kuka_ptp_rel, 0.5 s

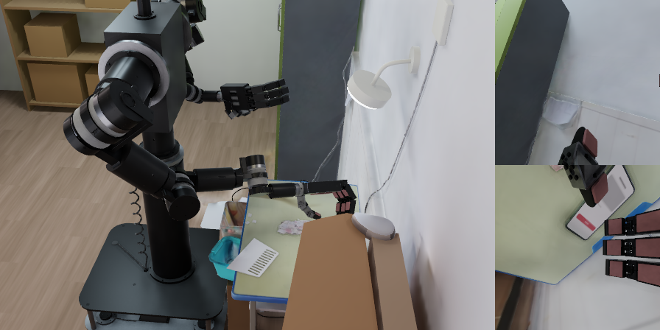R joints 129 -107 -110 -38 -137 0 98, 633 -120 88, 21 50 -84, 94 -34 4, 47, tips -26 92 160, -30 138 166, -35 161 143, -32 181 117. L joints 81 39 158 107 112 -53 127, 351 471 261, 79 -2 -61, -61 -2 -79, 122, tips -34 -91 164, 69 -223 214, 64 -250 188, 61 -267 155. Camera 503 -1621 1334, -9 82 -56, 99 11 0

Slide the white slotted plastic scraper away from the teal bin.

R: PTP_REL {A1 -0.27, A2 0.54, A3 -0.66, A4 -0.38, A5 0.05, A6 0.04, A7 0.61}
R: GRIP(46.3)
